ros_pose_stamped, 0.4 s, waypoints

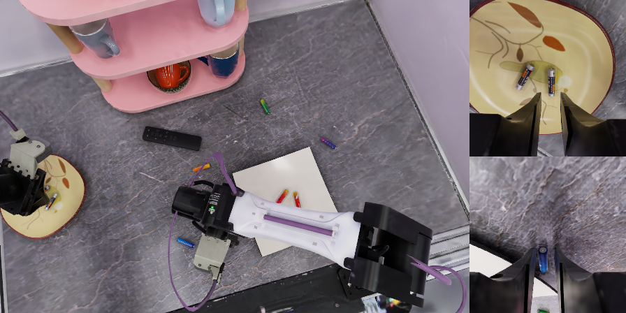R 233 0 13, -3 3 -100, 53 84 1, 20. L 369 411 60, 26 -23 -94, -66 -75 0, 20. Camera 155 13 746, 27 -8 -96, -26 -97 1
right_pose: {position: {x: 0.2325, y: -0.0001, z: 0.0132}, orientation: {x: -0.278, y: -0.960, z: -0.011, w: 0.020}}
right_gripper: {position: 0.0205}
left_pose: {position: {x: 0.3688, y: 0.4109, z: 0.0596}, orientation: {x: 0.921, y: -0.348, z: 0.166, w: 0.065}}
left_gripper: {position: 0.0204}

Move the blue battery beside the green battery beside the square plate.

right_pose: {position: {x: 0.2325, y: 0.0000, z: 0.0132}, orientation: {x: -0.276, y: -0.961, z: -0.012, w: 0.018}}
right_gripper: {position: 0.0000}
left_pose: {position: {x: 0.3686, y: 0.4110, z: 0.0589}, orientation: {x: 0.922, y: -0.347, z: 0.160, w: 0.066}}
left_gripper: {position: 0.0208}
